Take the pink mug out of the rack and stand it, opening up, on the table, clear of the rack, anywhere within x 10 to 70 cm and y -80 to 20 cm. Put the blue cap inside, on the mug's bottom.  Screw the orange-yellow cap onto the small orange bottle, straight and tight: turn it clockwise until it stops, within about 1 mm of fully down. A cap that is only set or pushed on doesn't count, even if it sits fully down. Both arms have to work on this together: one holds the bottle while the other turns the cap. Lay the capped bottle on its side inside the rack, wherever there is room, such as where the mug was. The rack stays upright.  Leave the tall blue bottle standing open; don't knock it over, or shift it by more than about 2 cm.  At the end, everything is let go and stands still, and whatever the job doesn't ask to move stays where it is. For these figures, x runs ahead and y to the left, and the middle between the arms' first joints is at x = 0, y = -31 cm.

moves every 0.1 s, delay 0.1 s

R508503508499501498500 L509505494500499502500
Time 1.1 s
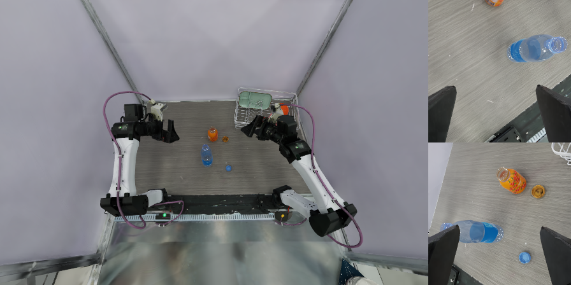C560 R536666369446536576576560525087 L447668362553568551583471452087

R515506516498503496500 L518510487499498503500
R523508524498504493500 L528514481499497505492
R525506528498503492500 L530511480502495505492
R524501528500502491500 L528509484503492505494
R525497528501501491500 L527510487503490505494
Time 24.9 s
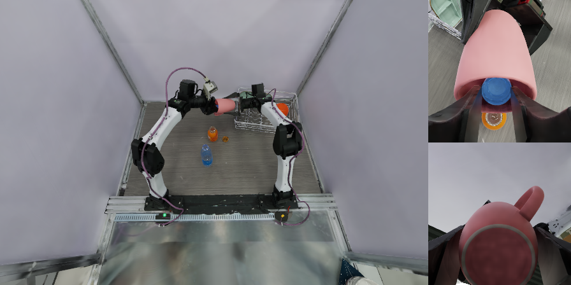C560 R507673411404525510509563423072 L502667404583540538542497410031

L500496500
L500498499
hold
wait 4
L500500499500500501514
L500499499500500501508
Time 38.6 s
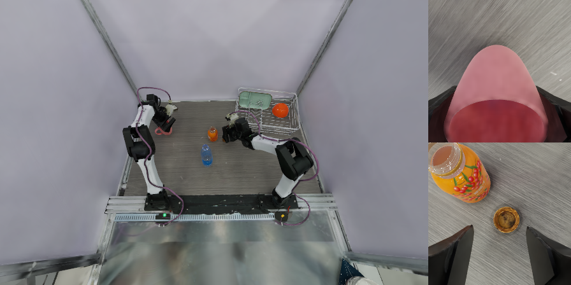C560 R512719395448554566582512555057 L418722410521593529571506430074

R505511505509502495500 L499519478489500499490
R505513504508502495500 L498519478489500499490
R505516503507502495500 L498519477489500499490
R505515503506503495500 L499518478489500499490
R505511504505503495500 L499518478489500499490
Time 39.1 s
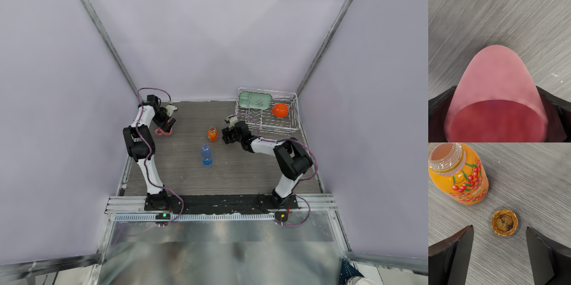C560 R512721395448551569582507557057 L418724410521593529571506430074

R505508505504503496500 L498516478489500499490
R505506505503503496500 L498516478489500499490
R506507504503503496500 L499516477489500499490
R506508504503503496500 L499516477489500499490
R505507503502502497500 L499515478489500499490
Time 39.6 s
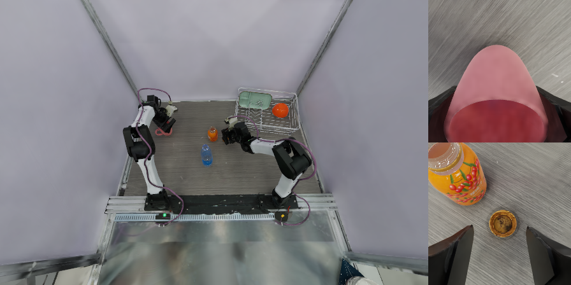C560 R512722395449550570582504556057 L418724410521594528571505430074

R504506501 L499511482490500499490
R502502500 L500506486493500499490
L501505488494500499490
L500505489494500499490
L500505489494500499490
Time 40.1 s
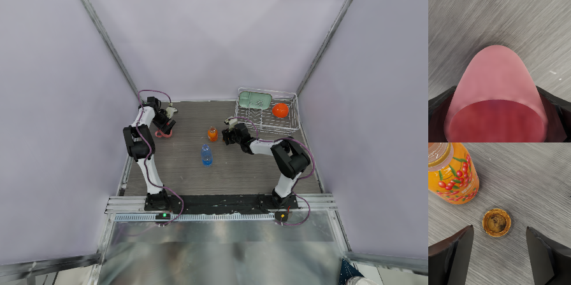C560 R513724396452550572583501555057 L417726408521594525571503430074

L501504490495500499490
L501504493496500500490
L501504496
L501503496
L501503497
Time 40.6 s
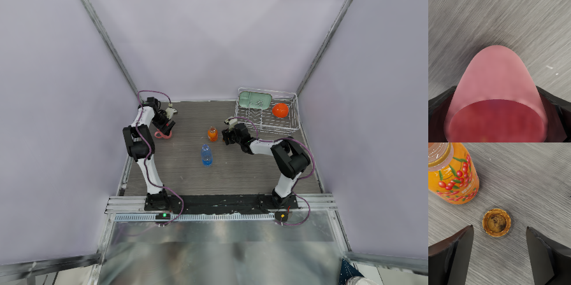C560 R513724396452550572583501555057 L417727406522595522571500429074

L501503498
L501503499
L501503499
L501503499
L501503499
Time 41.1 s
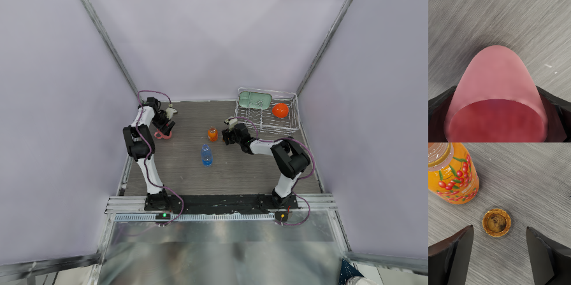C560 R513724396452550572583501555057 L417727406522595521571500429074

L501503499
L501503499
L501503499
L500503499
L500503499
L500502499
L500502499500499500514
L500503499500499500513
L499502499500499500513
L500497503
L501489509506500499500
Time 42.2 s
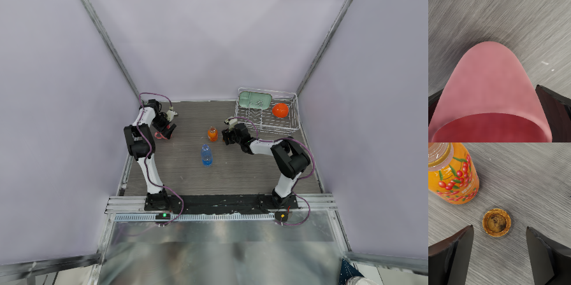C560 R513724396452550572583501555057 L417731402521597515571495430086

L502488510506500499500
L502488510506500499500
R497506503 L501475509506501499500
R494512506 L501463509506501499500
R493517508 L500450508507502497500
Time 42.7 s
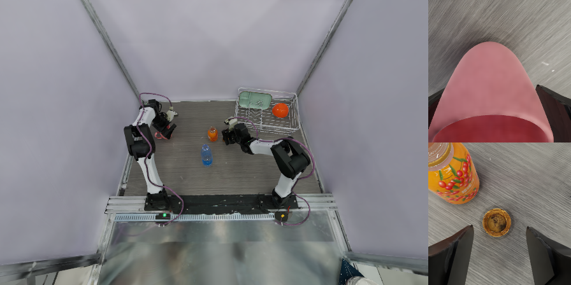C560 R513724396452550572583501555057 L417730402521597515572495430086

R493519509 L501443507509503496500
R493515510 L501445503509504494500
R492507511503501502500 L500454499507504494500
R492506511503501502500 L498462498509506492500
R492508511503501502500 L498469498510508490500
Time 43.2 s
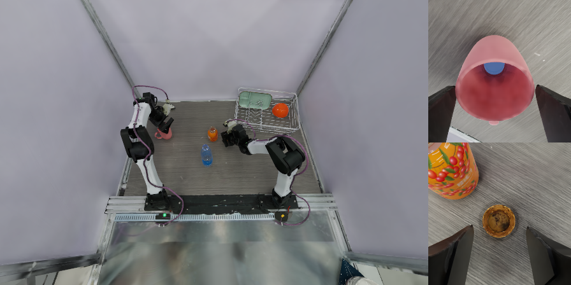C560 R512731396452552570583501556057 L417716404525594522571497430086

R494509511503501502500 L498472498511509489500
R495508511503501502500 L499476498511509490500
R495506510503501502500 L502481498510509491500
R496505509503501502500 L504485497509509491500
R497507508 L504485498510510490500
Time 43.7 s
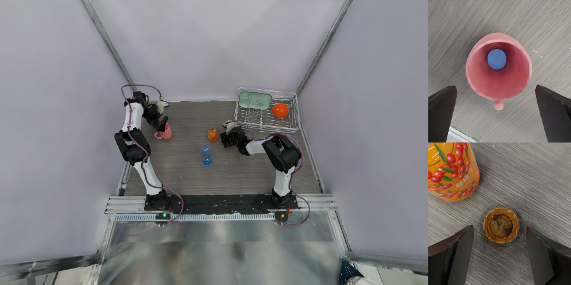C560 R511734397452552571583501556057 L415709404536589529568497426086

R497508507 L502483499511509490500
R498508506 L501485500510508492500
R499507506 L502487501508506495500
R499505505 L504489502506505497500
R499504505 L505491502505505498500
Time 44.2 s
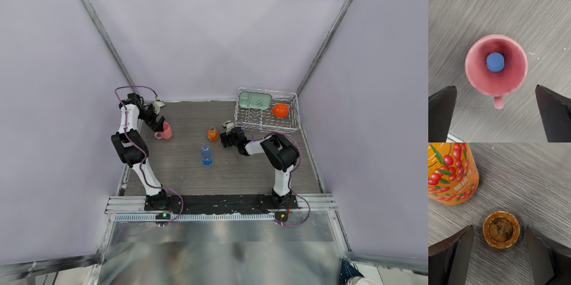C560 R510735398451550571583501556057 L414707403545583532564496423086

R499505504 L504492502505504499500
R499505504 L504492502504504499500
R500504504 L503493501504503499500
R500501503 L502494501503502499500
R500498503 L501496501
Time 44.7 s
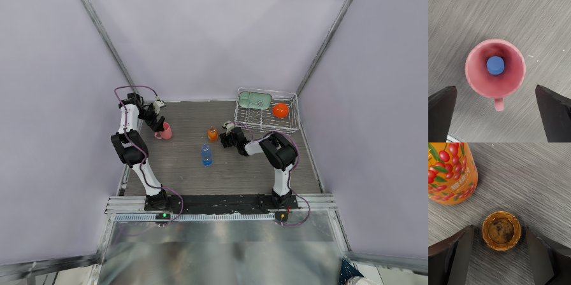C560 R510737398451551571583501556057 L415705403547582534561497421086

R500497503
R500498502
R501499502 L499502500
R501499502 L499502500
L498502500
L499502500
L499502500
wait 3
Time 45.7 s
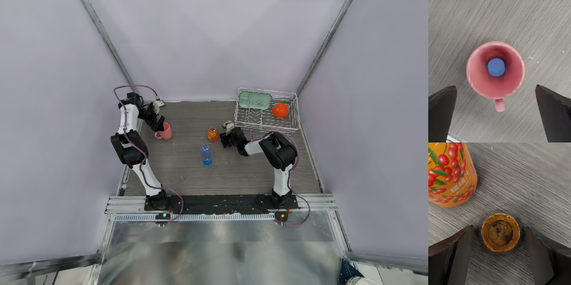C560 R510736398451550572583501556057 L416704403548581535560499420086

R500499501500500500460
R500499501500500500460
R500499501500500500460
R500500500500500500462
R500501500499500500462
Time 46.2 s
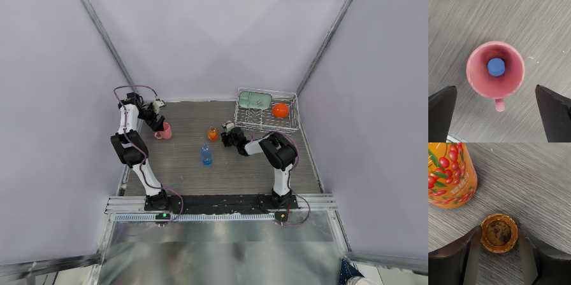C560 R510736399451549572583501555039 L416704403548581535560498420086

R500501500499500500462
hold
R500502498
R500502498
R501502498
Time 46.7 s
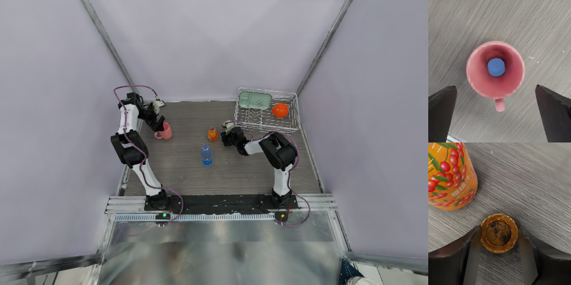C560 R510736399451549572583501555039 L416704403548581535560498420086

R501502499
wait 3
R499497499499500503490 L505499499500501499500
R499493499497501507490 L511497497501502497500
R499487499495502514490 L516495496501503496500
R499480499493503519490 L521492496503504495500
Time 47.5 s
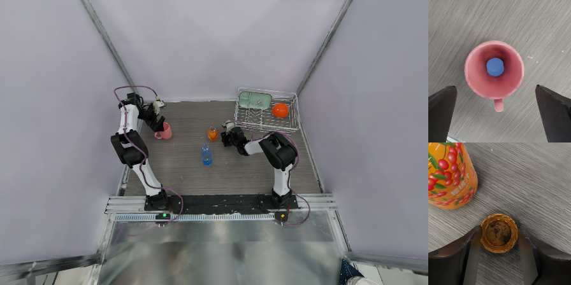C560 R510736399451550572584504554039 L416705403548581533560497420086

R499474498492503523490 L528485497505505493496
R497468496492503526490 L535481496507507491500
R495464492493503528490 L541478496507508489495
R494464489493503529490 L542478496507508488500
R494465487493503529490 L542479495507507487495
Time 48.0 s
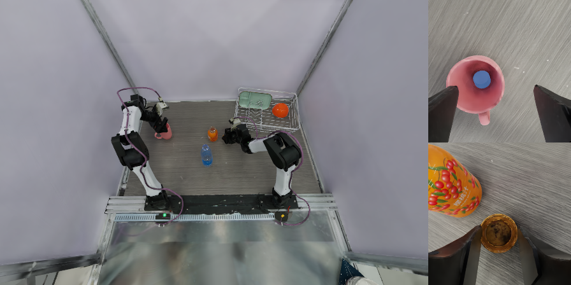C560 R511731399444546569583531546039 L424704400555577533556495417082

R493465487493503529490 L543480494507507487500
R494464487493503529490 L544479494507508487495
R494463487494503529490 L544477495508508487500
R494462486494503530490 L544477495508508486500
R495462486494503530490 L544478494507508486500
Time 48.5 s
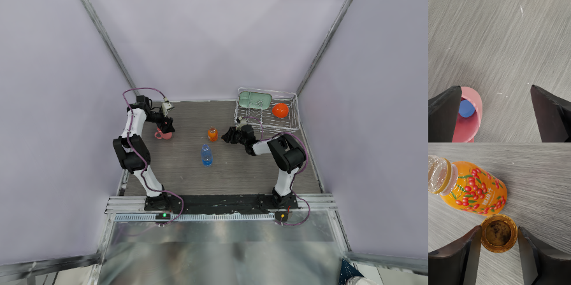C560 R510724395437537568572560534039 L437700398567567532548494413076

R494461486495503530490 L544478494507508486495
R495460487495504530490 L544478495507508486495
R494458488495504530490 L544478494507508486494
R493457489495504529490 L543477494507508486500
R491455490496504529490 L543477494507508486500
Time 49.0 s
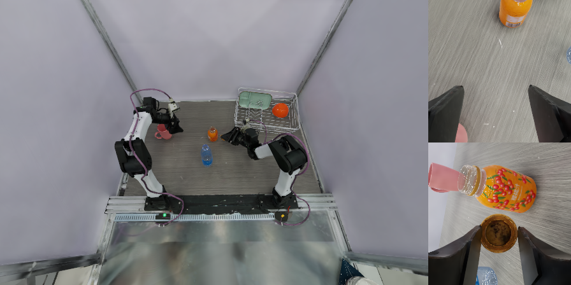C560 R508717392432525569551584520039 L451696395577556530540493409070

R490455491496504529490 L543476493507508486500
R487455492496504529490 L542477493507508486495
R484455492495504529490 L542476493507509486495
R481455496495505529490 L542476494507509486494
R480455500494505529490 L542476494507509486500
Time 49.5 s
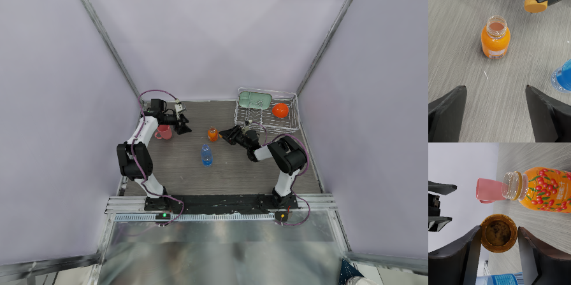C560 R504706390431511571523597508039 L465692392586544526532494405064

R480457505494506527490 L537477494506508487500
R480459510495506524490 L532478495506507489500
R483464511496505520490 L525479496506506491500
R489472508498505516490 L520482496505504493500
R491478506498504513490 L518484496504504493500
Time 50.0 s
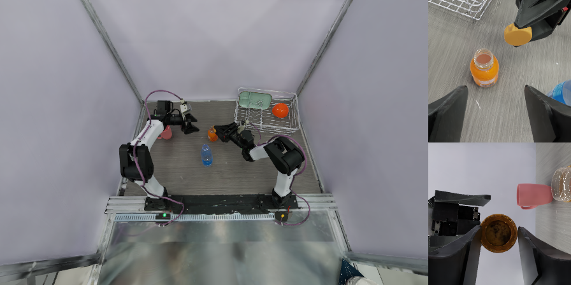C560 R496694392433500574497600498039 L475688391592534522525495403062

R492482504499504511490 L516485496504504494500
R492481504500503510490 L515485496504504494500
R492481503501502509490 L515486496503504495500
R493481503501502508490 L514487495503504495500
R493482503501502508490 L514487495503504496500
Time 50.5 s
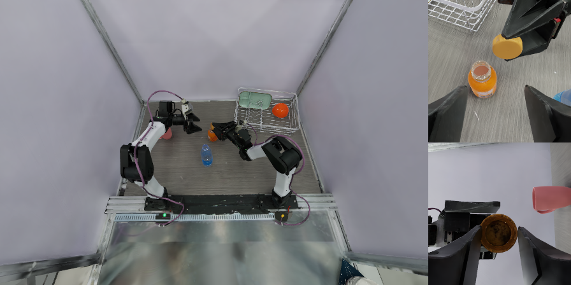C560 R494691394436496577487599493039 L479687390593529521523496403062

R492483502501502507490 L513488494503504496500
R494486501501502506490 L512488495503504496500
R496489500502501504490 L510489495503503497500
R498491499502501503490 L508490496502503498500
R498492499502501502490 L507491495502503498500
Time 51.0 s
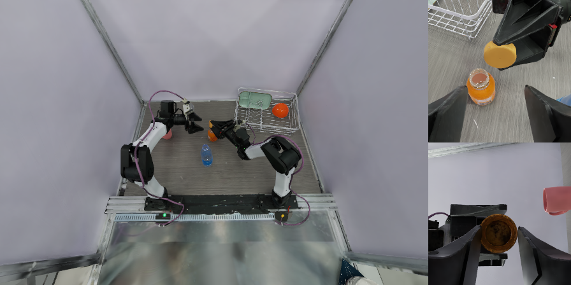C560 R492688395437494577481598492039 L481686390594526520521497402062

R498492499503501502490 L506491496502503498500
R498492499503501502490 L506491496502503498500
R498492499503500502490 L505492496502502498500
R498493499 L504493498
R499495499 L502495499
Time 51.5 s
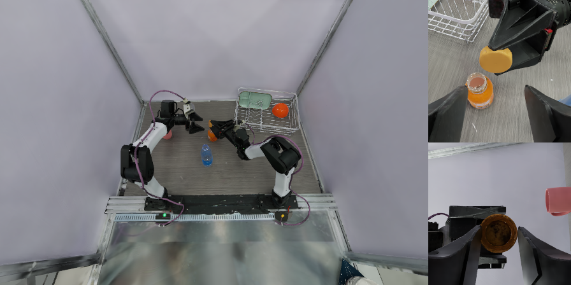C560 R492687395438492578480598493039 L483684389595525518519497402062

hold
L499503500
L499504500
R500502500 L499504500
R500502500 L499503501
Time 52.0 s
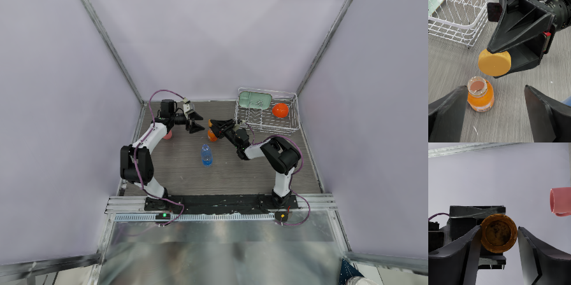C560 R492686395438490578478598495039 L483683389596524518519498402062

R500502500 L499502501
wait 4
L507503503
L513504505
L513505505
L514507506
L511510509499498502500
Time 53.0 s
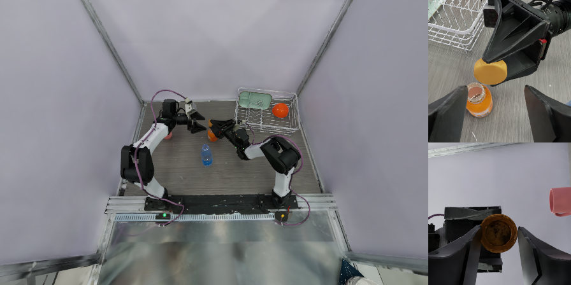C560 R492686395438491578479598495039 L486682388596523516517499401062

L511511510498497502500
L510511510498497502500
L510509510499497502500
L509508510499497501500
L510507510
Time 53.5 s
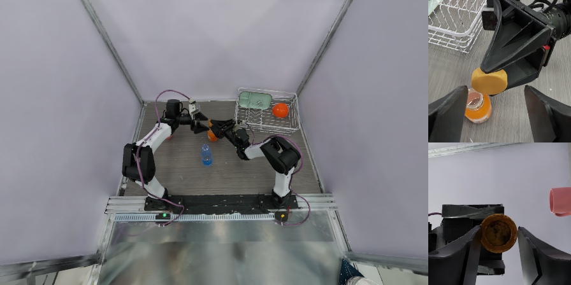C560 R492686395438491578479598495039 L490684389596523516517498401062

L508507509
L505506509
L503506508500497502500
L501506508500497502500
L501506507
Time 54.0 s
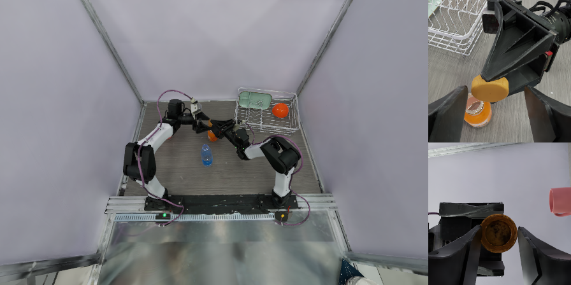C560 R492686395438491578479598495039 L492684389596523516517498401062

L501506507
L501505506
L501503505
L501499503
L501497502
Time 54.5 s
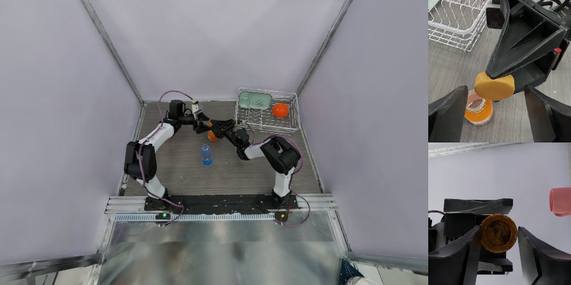C560 R492686395438491578479598495039 L492686391595525518519497402062

L501496501
L500496501
L500496501
L500497501
L500496500
L500497500
L500497500
L500497500
L500494501
L500492500
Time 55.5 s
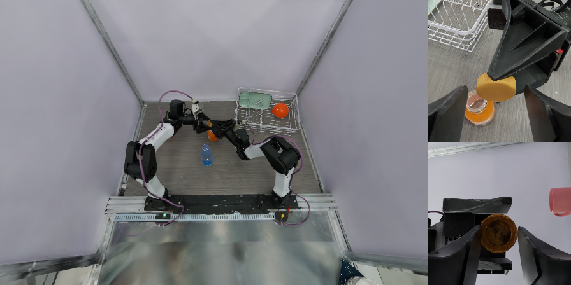C560 R492686395438491578479598495039 L492686391595525518519498402062

L500494500
L500498498
L500501497
L500502497
L500502497
L500502497
L500501497
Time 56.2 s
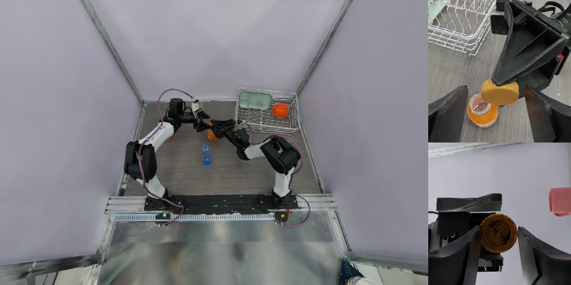C560 R492686395438491578479598495039 L492684392595524519520500402062

L500501497
L500500498
hold
hold
hold
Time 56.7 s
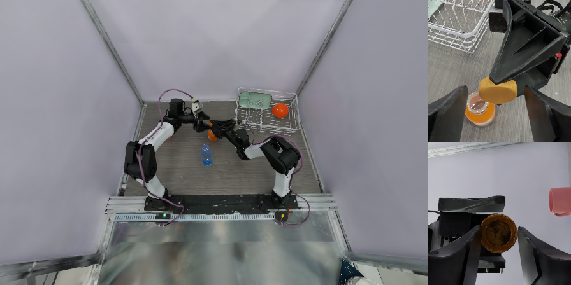C560 R492686395438491578479598495039 L492685392595525518520498402062

hold
L500499499500501499492
L500499499500501499492
L500499499500501499484
L500499500500501500484
L500499500501500500484
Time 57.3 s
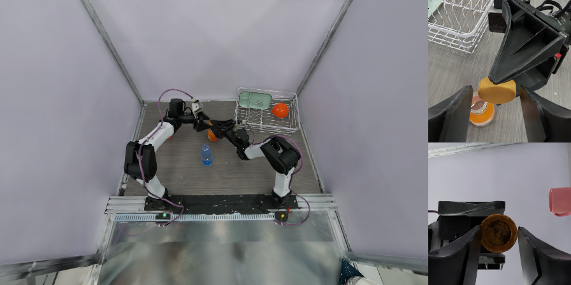C560 R492686395438491578479598495039 L492684391595525518519498402047

L500500500501500500484
L500500500501500500484
L500500500501500500484
L500501500501500500492
L500500500501500500492
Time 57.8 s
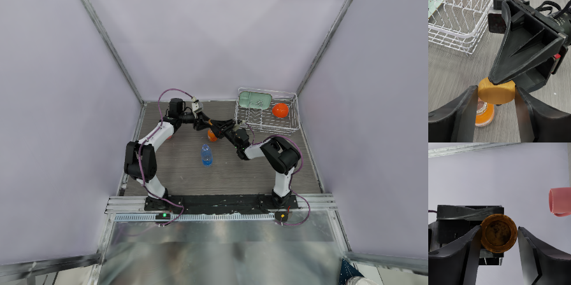C560 R492686395438491578479598495039 L492684391595525518519498402039

L500500500501500500492
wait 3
R500500500500500500520
R500500500500500500520
R501500500500500500520
hold
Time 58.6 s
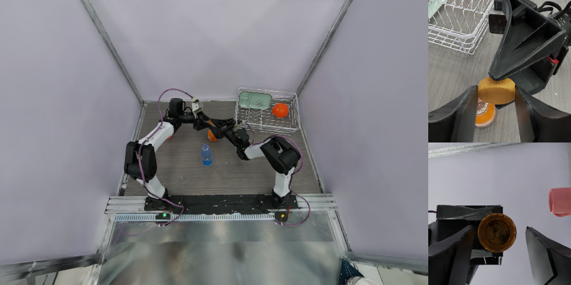C560 R492686395438491578479598495057 L493684392595524518519498402039

L499502499
L499503498
L499503498
R510503502501500499500 L498502498495498500490
R520505504502500497500 L496502498492495500490
R521507503507500492505 L493501498486491500490
R521503504512500489505 L490500498481487501490
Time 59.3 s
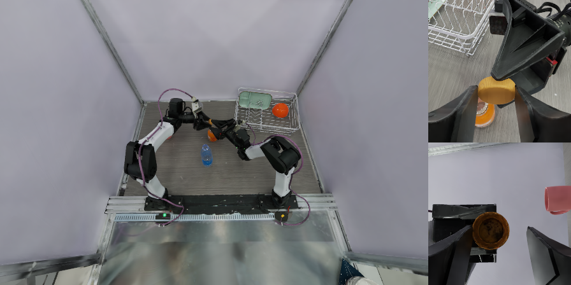C560 R494689395437493577481598494059 L492684391595524518520496402039

R513499500517499485508 L488498500478484501490
R507496497520498483505 L487500500475482502490
R504495495522497482508 L487502502473481502490
R504494496523498482505 L486503504472480502490
R504494497524498481508 L487500507472480501490
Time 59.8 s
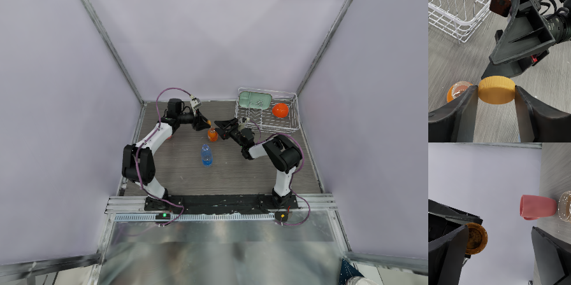C560 R498693396435494576501600508070 L490684390592530525533475409039

R503495497524498481505 L487495509474479501490
R503496497524498481507 L487490512475479501490
R503497498524499481500 L487491513475479501490
R504499498524499481505 L488492514475479502490
R504502499524499480500 L488496515474479502490
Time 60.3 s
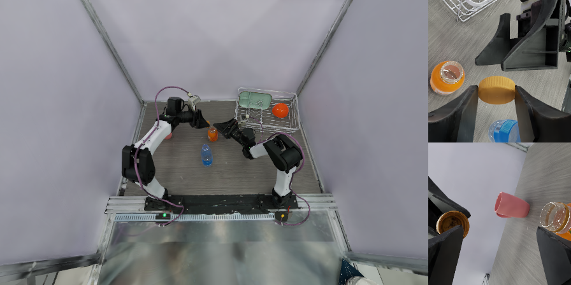C560 R498695395431493572523592531079 L488683391586540532549452428039

R504504499524499480505 L489501516473479502490
R504507500524499480500 L489506516472479502490
R503510500523499480500 L489509516471478502490
R503514500522499480500 L489508516471478503490
R504519501522499479500 L489505516472478503490
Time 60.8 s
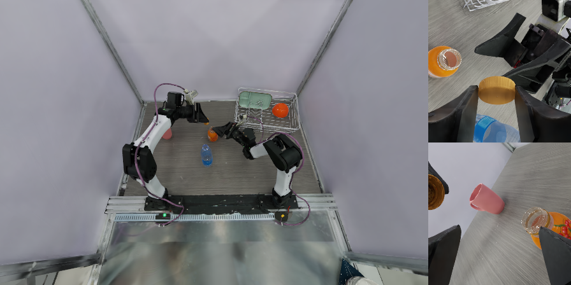C560 R498699394427493568542574553084 L486681394579550536562436454039

R504520500522499479500 L489505516472479502490
R504521501522499480500 L489507515472479502490
R503520501523499480500 L489508514471479502490
R503520501523499480500 L488508513471479503490
R502520500523499481500 L488507513472479503490
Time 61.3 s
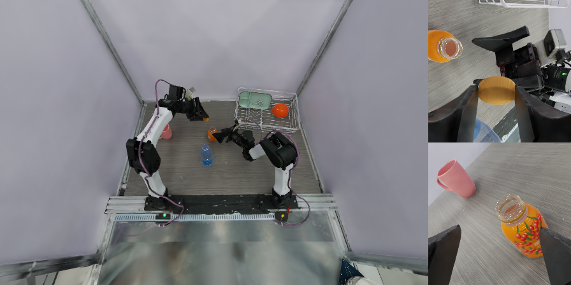C560 R499709394425497566557548567084 L485681399571561535568428486039

R502511501518500486500 L489507509478483503490
R501509500517499488500 L489508507479484503490
R500506500515499489500 L489509506481486503490
R499507499515499490500 L490507509482486503490
R499506498511499492500 L490508508485488503490
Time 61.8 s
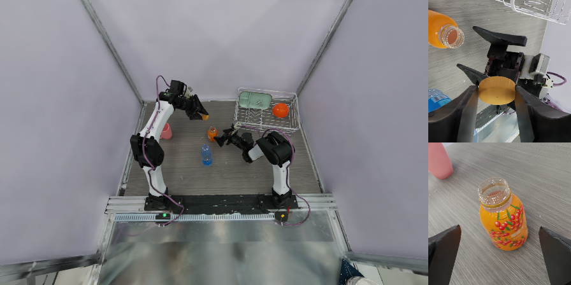C560 R501716395424499565563523574084 L484680401566569531569429512039

R498505497510499493500 L490508507486489503490
R497503497510499494500 L491508506487490503490
R497504498510499494500 L491506508488490502490
R497506497509498494500 L491507508488490502490
R498506498508499494500 L491507507488490503490
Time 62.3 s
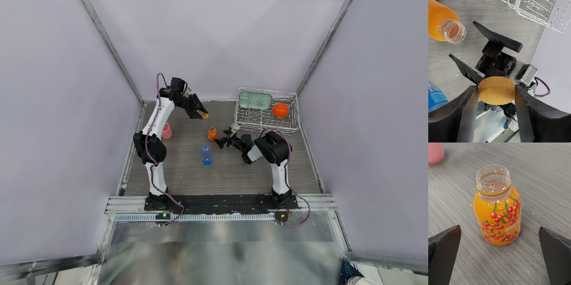C560 R501720394423501564564510577084 L483680402563573528568431526039

R498501498507499496500 L491507506491492503490
R497498498505499498500 L492507505493493503490
R497496497504499500500 L492508504494495503490
R497496497503499501500 L492508505496495502490
R496496497 L492507506497496502490
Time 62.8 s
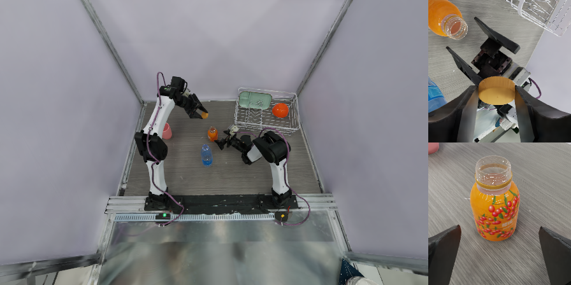C560 R501721394423502564564502577084 L482680402561575526567434533039

R496497497 L493507505497496502490
R497498497 L496506504498498502490
R499498499 L499504502
hold
L501497499
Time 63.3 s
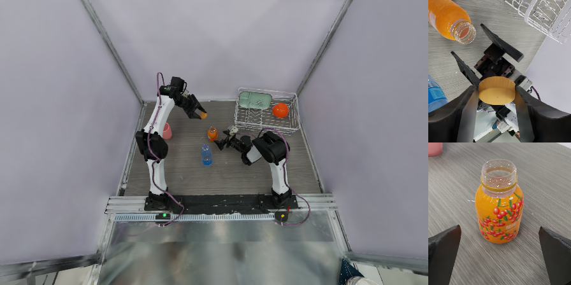C560 R500721393422500563563501578084 L480683404559577525567436538039

L501496499
L501496499
L501496499
L501497499
L501497499
L501497499
L501497499
L501497499
R495506505 L500498499
R490511509 L500498500
R484517515 L500498500
R479514518 L500498499
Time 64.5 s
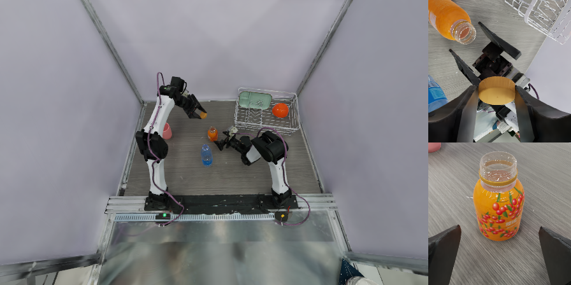C560 R499724394422502563563502578084 L480683404558577525567436538039

R478508517 L500498500
R484501513502501502500
R487499512503501502500
R490499511502502502500 L501498499
R489501511502502502500 L500498499
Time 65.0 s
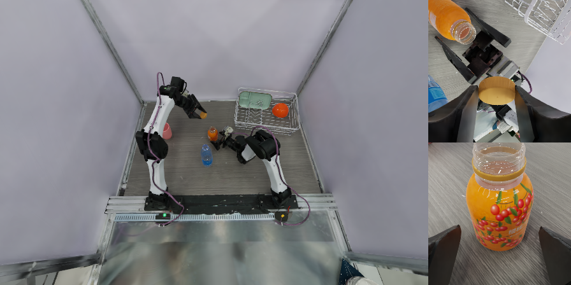C560 R494730398421502562562502579084 L480683404558577525567436538039

R490501509 L500498500
R491497508
R492496508502501502500 L501498499
R492496509503501502500
R491499509502501502500
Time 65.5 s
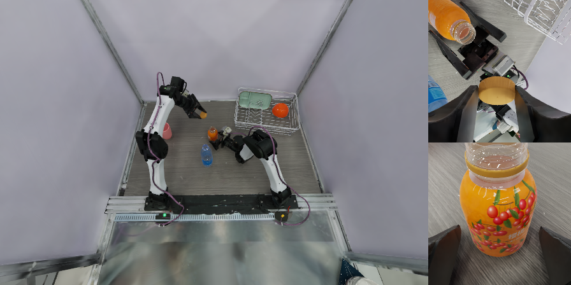C560 R492733400422502562562502578084 L480683404559577526567436538039

R491500507
R493497506
R493493505502501502500
R494491505503502502500
R495492505503502502500
